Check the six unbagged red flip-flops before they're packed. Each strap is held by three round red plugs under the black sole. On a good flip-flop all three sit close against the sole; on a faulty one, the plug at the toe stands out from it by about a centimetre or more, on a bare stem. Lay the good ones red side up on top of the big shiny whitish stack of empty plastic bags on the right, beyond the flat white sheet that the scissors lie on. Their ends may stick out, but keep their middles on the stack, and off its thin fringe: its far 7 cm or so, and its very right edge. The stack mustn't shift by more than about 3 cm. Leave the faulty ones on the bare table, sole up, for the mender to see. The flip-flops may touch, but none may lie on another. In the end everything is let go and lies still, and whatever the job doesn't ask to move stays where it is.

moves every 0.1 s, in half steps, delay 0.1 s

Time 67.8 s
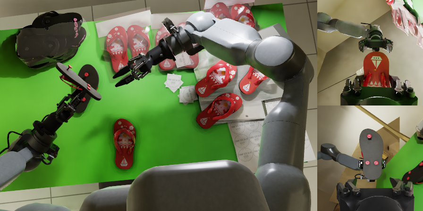C580 R462790315415515450484584552082e573717310 L445786315569472567484584551060e370729225

R477502490498500498500
R455502479498498496500
R444500468498496496500
R444498470
R454498473
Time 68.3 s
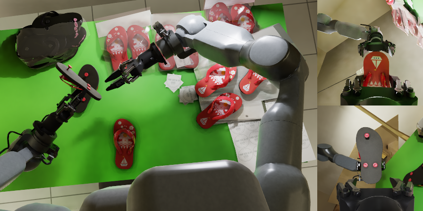C580 R453791311415517450486584552082e570717310 L445786315569472567484584551060e370729225

R462502473498498498500 Le503508484
R468506474e496516496 Le503510482
R472506472e498520494
R483502483500500502463
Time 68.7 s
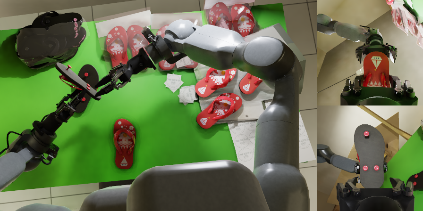C580 R446792306415517450487585551082e568718310 L445786315568472567483584551060e370730223

R495502492500500500463
R498500498500500500473
R500500498500500500488
R500500498500500500488
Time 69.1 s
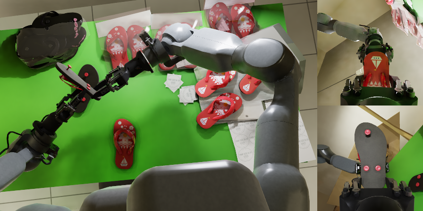C580 R446792306415517450487585551058e568720310 L445786315568472567483584551060e370730223

R500500500500500500488
L500500500500500500523
L500500500500500500523
L500500500500500500518
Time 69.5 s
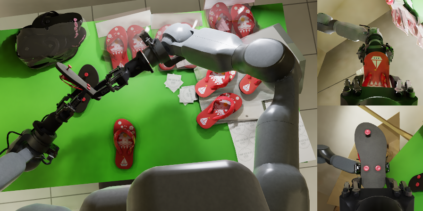C580 R446792306415517450487585551058e568720310 L445786315568472567484584551070e370730223

L500502500500500500505
hold
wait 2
R523498516504500496490 L479510481
R544494531508502495490 L460516461
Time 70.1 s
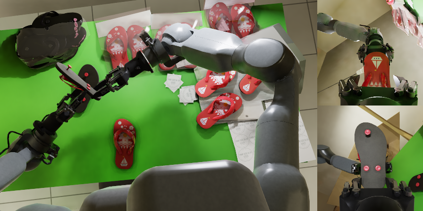C580 R447792306416518449487585552058e570718310 L444786314569471567485584552081e370730222

R556508528519506485490 L449524455
R556524510527510478490 L451524455
R554520495527508478490 L451524453e500500466
R555516493527508478490 L451524453e502502462
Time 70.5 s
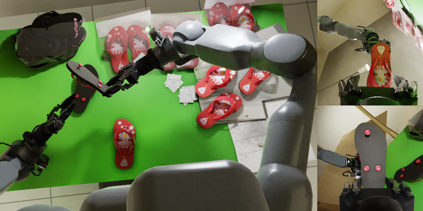C580 R457798309417537459501575566058e580709309 L435790304569471567485584552081e370729219

R554518495529508478490 L468514474
R555518493529508478490 L488506493
R552520495527508478490 L498498502
R551518493527508478490
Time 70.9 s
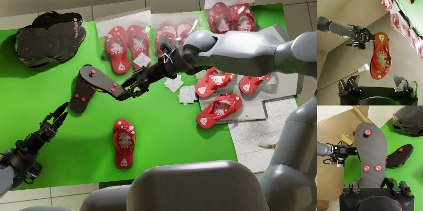C580 R467805309423559474518558579058e591698307 L431792301568472567484584552081e370730215

R551520493529510478490
R551518491529508478490 Le503504482
R551520489527508478490 Le503506480
R549520489527508478490
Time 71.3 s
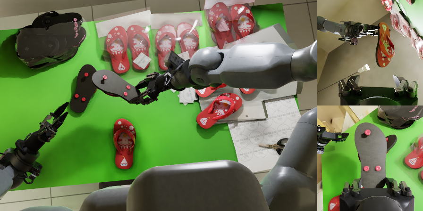C580 R478811309434575495532535588058e598692304 L431792301568472567484584552081e370730214

R549522487527508478490
R549524487527508478490
R547524485525506478490
R547524485525506478490
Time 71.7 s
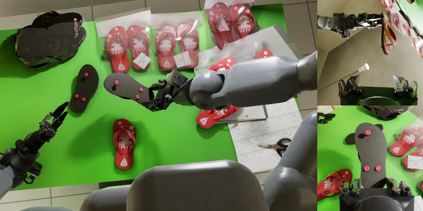C580 R489817310448584516543509590058e598691304 L430792301568472567484584552081e371731213

R543534483525506478490 Le505506482
R535542478521506481490 Le505506480
R517532479511502489490
R505532482
